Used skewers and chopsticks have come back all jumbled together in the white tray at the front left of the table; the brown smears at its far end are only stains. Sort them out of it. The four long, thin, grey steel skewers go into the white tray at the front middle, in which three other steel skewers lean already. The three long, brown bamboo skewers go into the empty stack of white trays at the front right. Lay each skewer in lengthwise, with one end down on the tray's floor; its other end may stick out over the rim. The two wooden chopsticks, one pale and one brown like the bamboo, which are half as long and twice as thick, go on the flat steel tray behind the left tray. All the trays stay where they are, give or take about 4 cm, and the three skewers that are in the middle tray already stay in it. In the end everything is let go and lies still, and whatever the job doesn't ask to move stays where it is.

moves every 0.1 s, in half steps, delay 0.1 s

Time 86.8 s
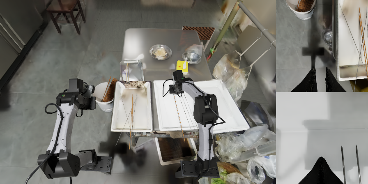C557 R567737403501594535600500499002 L435688350516590540599485493018

R502460502502500498499
R500452500
R502434498510500499499
R504414499516500498499
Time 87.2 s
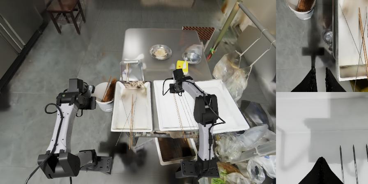C557 R567734403501594535600500499002 L435688350516590540599485493018

R504392501522502499499
R504376499526502500499
R507388495522502499499
R505410491518500498499
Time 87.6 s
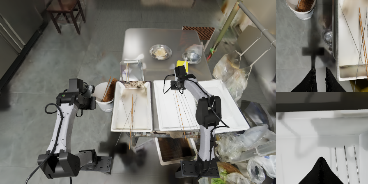C557 R567720405500590544600500499002 L435688350516590540599485493018

R506446489510500497499
R504466488506500497499
R504476488
R504476488
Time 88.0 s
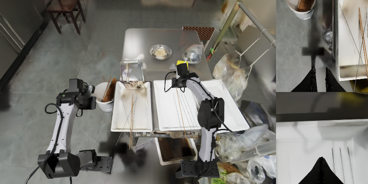C557 R567716405501588547600500498002 L435688350516590540599485493018

R504476488
R504476488
R501476490
R499480496
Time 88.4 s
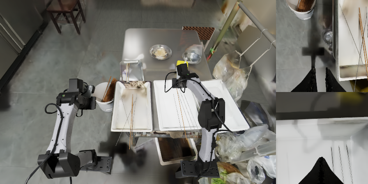C557 R568715404502588547600499498002 L435688350516590540599485493018

R498488498
hold
R498504502
R498504502
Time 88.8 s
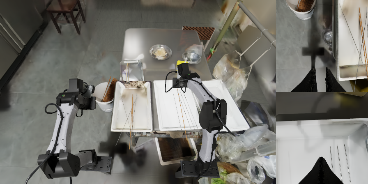C557 R568713403502587548600499498002 L435688350516590540599485493018

R499502504
R499502504
R499502504
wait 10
R528498500
R555496497500496500499
R577494494500494502499
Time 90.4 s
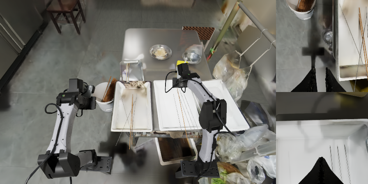C557 R569713404502587549600498500002 L435688350516590540599485493018

R596488491499494504499
R594476489501490504499
R554468491505488505499
R546466490505486505499
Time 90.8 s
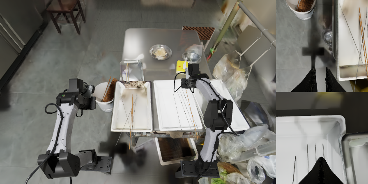C557 R587714403504588547600496498002 L435688350516590540599485493018

R552472489503486506499
R566476487503486506499
R556478488503490506499
R558476486501490506499
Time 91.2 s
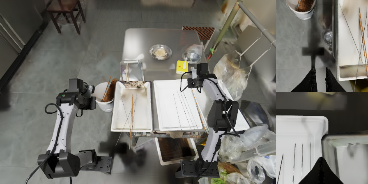C557 R598713402502588548600497501002 L435688350516590540599485493018

R556476486501488506499
R564474487501486506499
R548474488501488508499
R556476490501488508499
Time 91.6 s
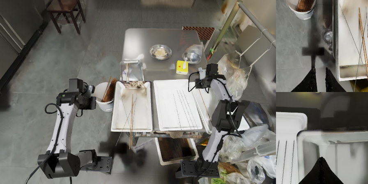C557 R609712401501587549600496504002 L435688350516590540599485493018

R554486487499486508499
R565494485497486508499
R546504486495488509499
R547530484488488511499
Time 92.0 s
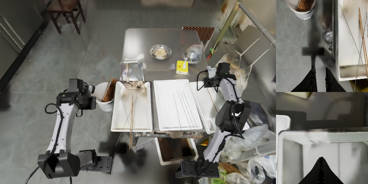C557 R621707401501585552600495507002 L435688350516590540599485493018

R545552484484486512499
R540554485484486512499
R525574483478490511499
R510580483477492509499
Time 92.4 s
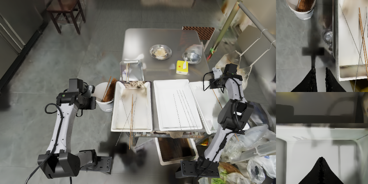C557 R630713400499588548599495510002 L435688350516590540599485493018

R496576485477494509499
R492572485477496509499
R492562487479496507499
R491552489483498506499
